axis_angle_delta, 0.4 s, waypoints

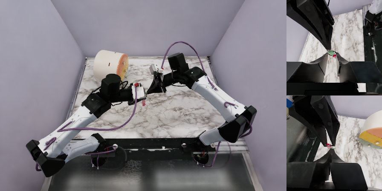R 227 9 296, -20 92 -32, 98 21 -1, 2. L 206 37 291, 25 -91 -32, -94 -15 -32, 30. Camera -113 44 852, 49 -1 -87, -1 -100 0

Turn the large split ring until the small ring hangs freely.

right position: -0.2 0.1 -0.1; rotation: 0.06 0.57 0.82 1.0; gripper: 0.0
left position: 0.9 0.5 -1.2; rotation: 0.43 -0.81 0.41 4.2; gripper: 1.5
